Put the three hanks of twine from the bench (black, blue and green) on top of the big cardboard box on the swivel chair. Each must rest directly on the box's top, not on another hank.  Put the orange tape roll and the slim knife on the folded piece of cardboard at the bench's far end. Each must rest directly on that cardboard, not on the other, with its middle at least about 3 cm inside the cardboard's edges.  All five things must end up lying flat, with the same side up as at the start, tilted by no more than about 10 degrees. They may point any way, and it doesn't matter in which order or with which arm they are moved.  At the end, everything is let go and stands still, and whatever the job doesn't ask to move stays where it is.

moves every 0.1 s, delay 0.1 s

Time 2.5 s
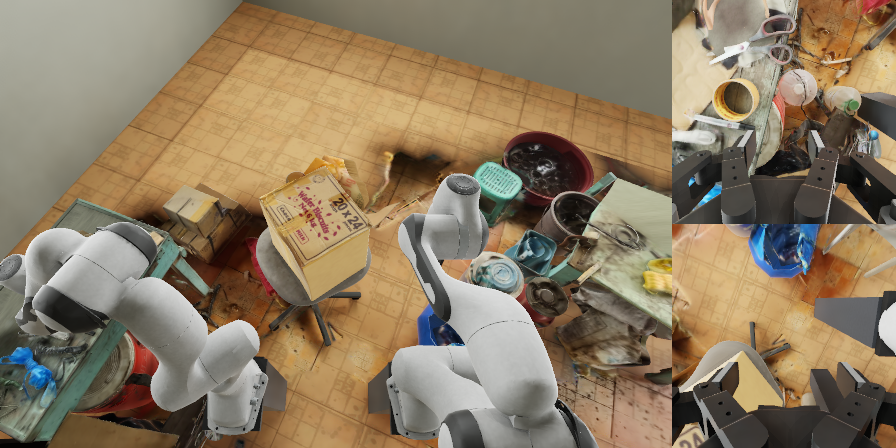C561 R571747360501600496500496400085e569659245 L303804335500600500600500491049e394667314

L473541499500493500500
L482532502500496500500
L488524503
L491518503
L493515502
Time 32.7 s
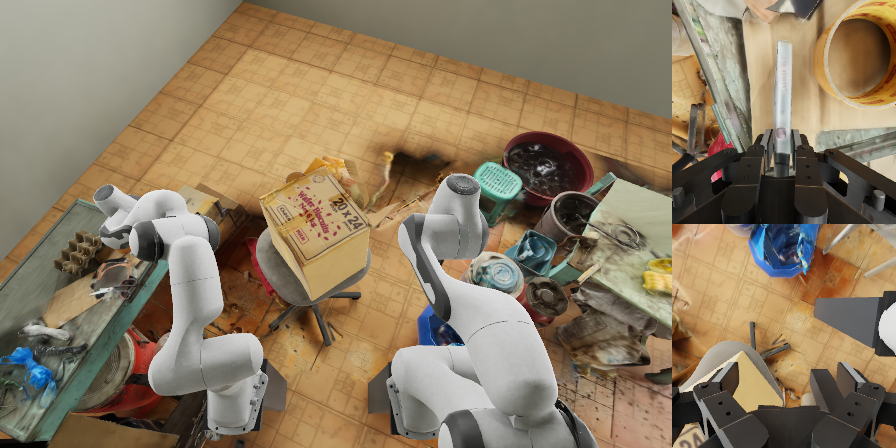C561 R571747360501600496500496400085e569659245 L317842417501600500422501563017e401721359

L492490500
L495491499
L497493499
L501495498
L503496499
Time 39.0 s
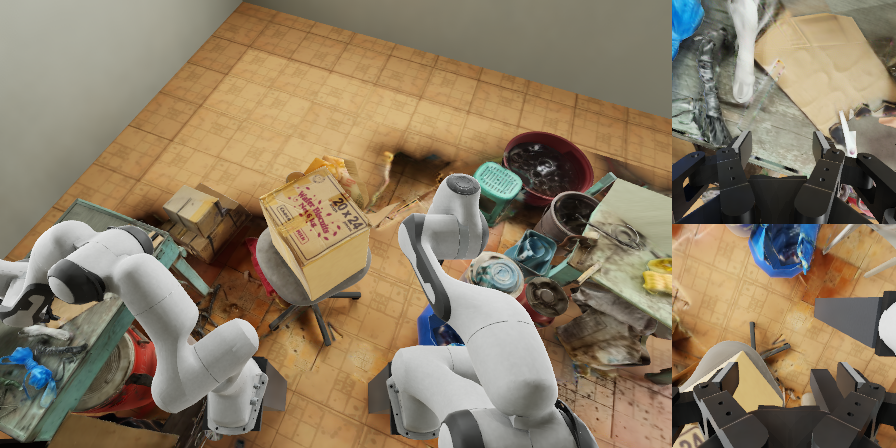C561 R571747360501600496500496400085e569659245 L268819332499600497512503599057e372698329

L472486435503532498500
L472489438503531497500
L472492440503530497500
L475499449503527497505
L477507457502524498505
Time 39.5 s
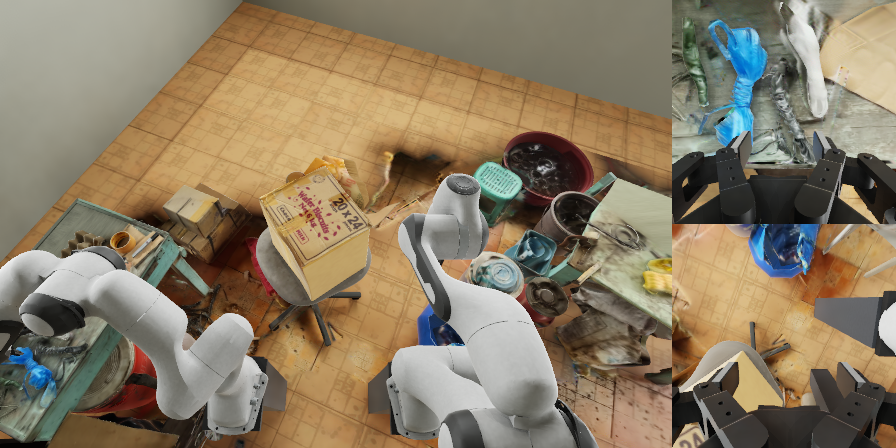C561 R571747360501600496500496400085e569659245 L256815304499600498546502589057e363699315

L483515472501519498505
L488520483501515498500
L493521494501511498500
L497518500501508498500
L499514503501506498500
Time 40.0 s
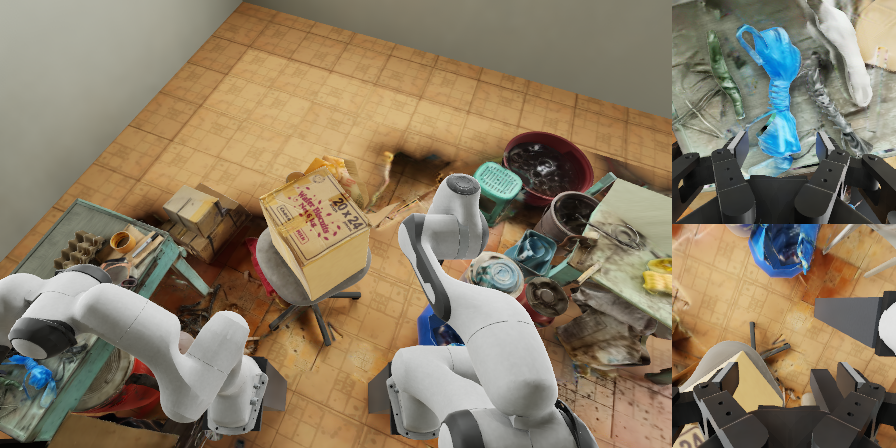C561 R571747360501600496500496400085e569659245 L250821294499600499559501581062e357704307

L500509504501505498500
L501506504501505499500
L501505503501504499500
L502504503501504499500
L502502503502504499500
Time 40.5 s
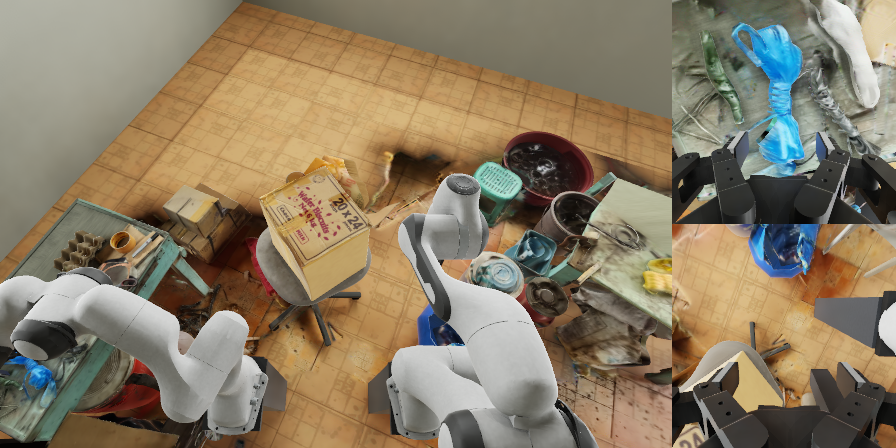C561 R571747360501600496500496400085e569659245 L250824294500600498560502580062e356707307

L502501503502504499500
L502501503502504499500
L502500503502503499500
L502501504501503499500
L502500503501503499500
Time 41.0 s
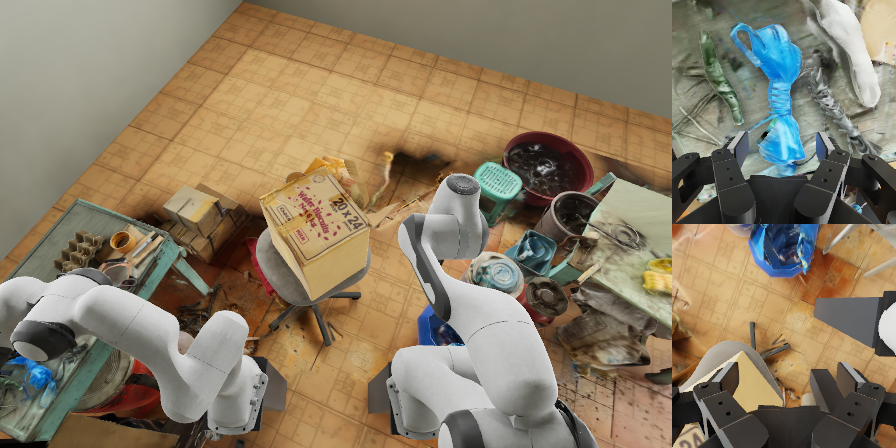C561 R571747360501600496500496400085e569659245 L250824294500600499561501579062e356708307

L502500502
L502499501
hold
hold
hold
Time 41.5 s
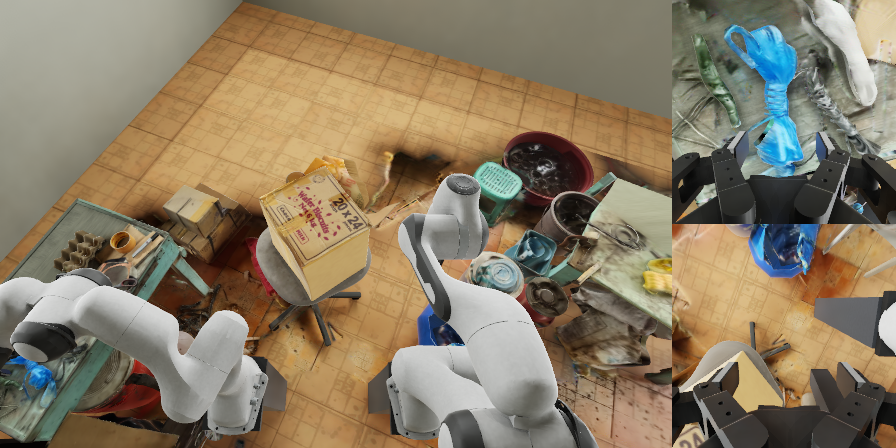C561 R571747360501600496500496400085e569659245 L250825295501600499563500578062e355708306

hold
L498506501500499500500
L494513502500498500500
L490526502500497500495
L486539502500496500495
L486546502499496500495
L488548502499496501500
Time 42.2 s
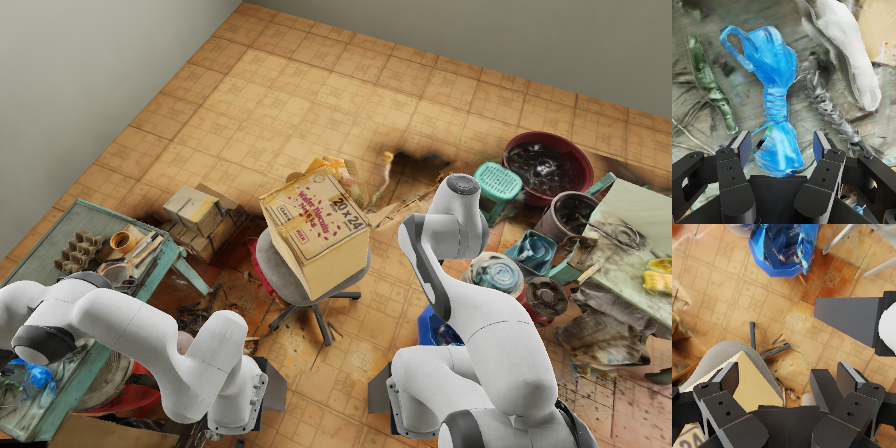C561 R571747360501600496500496400085e569659245 L249831295502600500562499578057e354713305

L490542502499496501500
L491534502500497502500
L490524503500497502500
L490518503500497503500
L491513502500497503500
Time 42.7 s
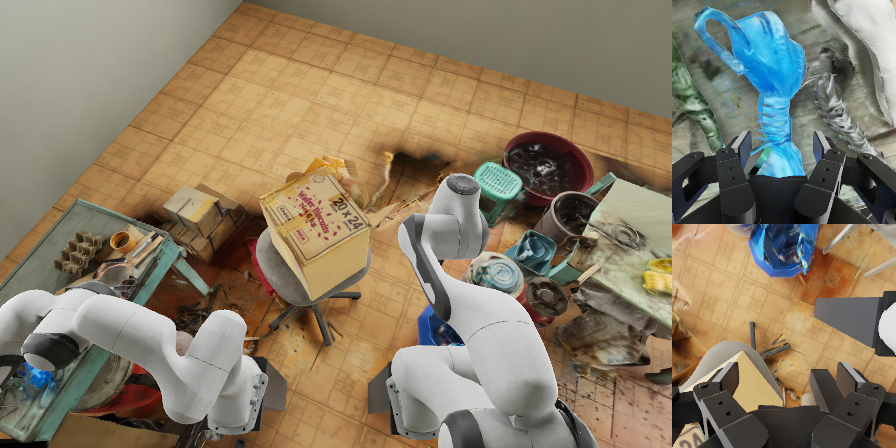C561 R571747360501600496500496400085e569659245 L248843295503600499562499578057e351724304

L492512503500497503500
L493510502500497503500
L493510502501497503500
L494509502501497503500
L494509502501497503500
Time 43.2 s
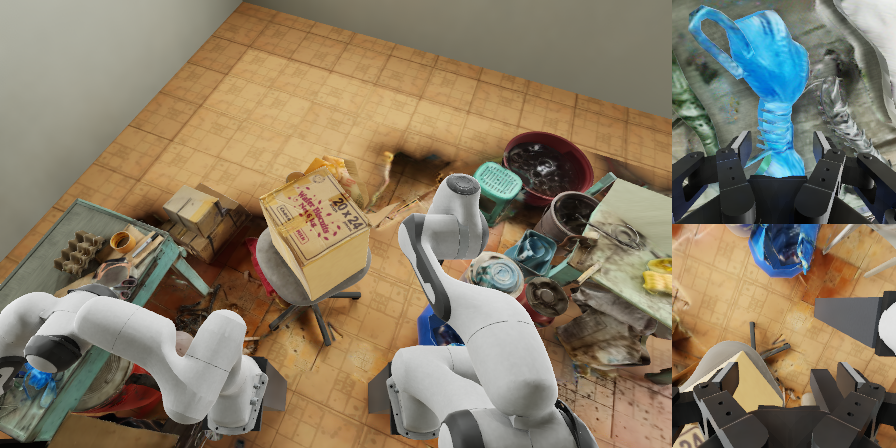C561 R571747360501600496500496400085e569659245 L248846295503600499562499579057e351726303

L494508502500497503500
L494508503500497503500
L494507503500497502500
L494507503500497502500
L494506503500497502500
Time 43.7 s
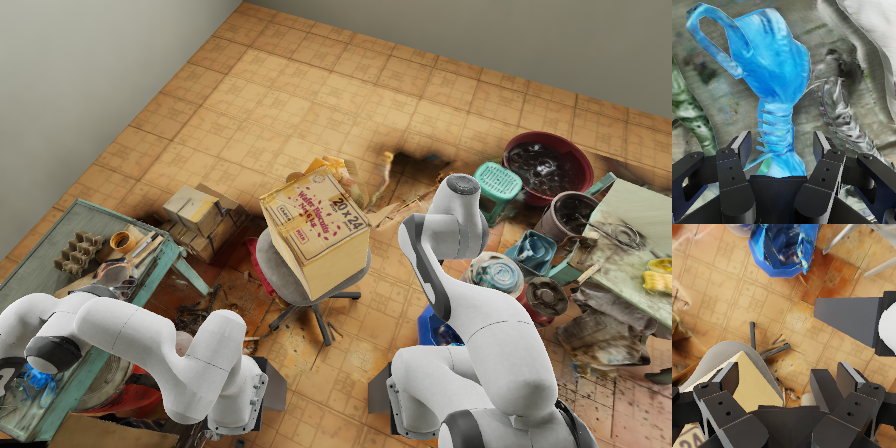C561 R571747360501600496500496400085e569659245 L247846295503600499562499579057e351727303

L494505502500497502500
L495505502500497502500
L495505501500497502500
L496505501
L496504501
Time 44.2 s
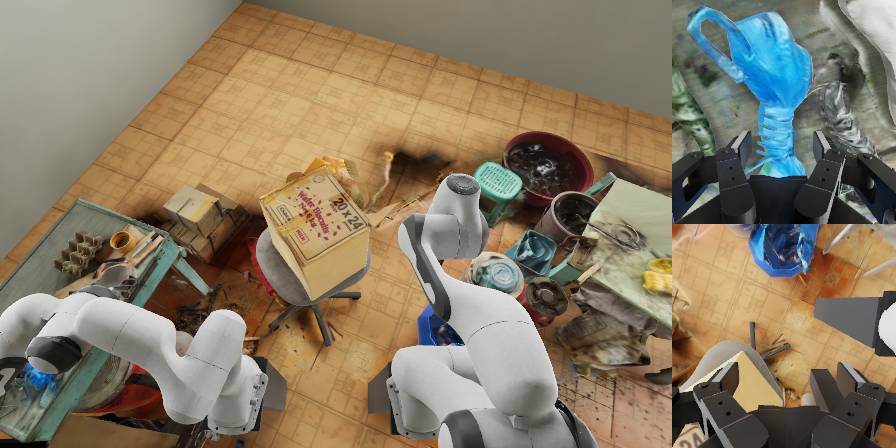C561 R571747360501600496500496400085e569659245 L247847295502600499560499580057e351728303

L497502501
hold
hold
L500498499
hold
